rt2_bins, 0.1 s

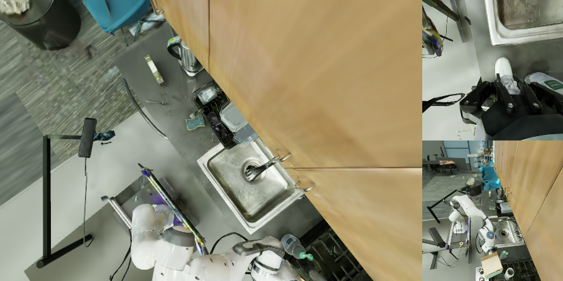R 336 -511 234, 0 0 -100, 96 -27 0, 33. Camera 414 11 1367, 10 10 -99, 73 -69 1

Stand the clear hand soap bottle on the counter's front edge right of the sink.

0 128 128 128 128 127 128 66
